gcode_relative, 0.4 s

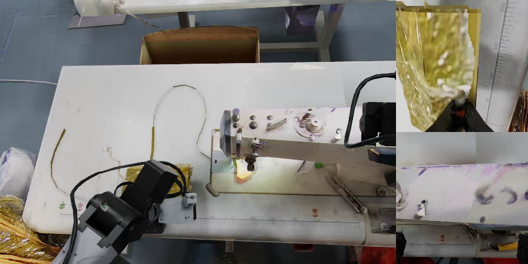R 272 -278 314, 45 -1 -89, -3 -100 -1, 94. L 175 166 120, 36 2 -93, -93 -3 -37, 9. Camera 0 -6 864, 42 10 -90, 5 -99 -9

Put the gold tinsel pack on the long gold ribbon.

T2 G91 G1 X52.1 Y18.6 Z-5.0 A0.4 B0.5 C-0.1 S0.0
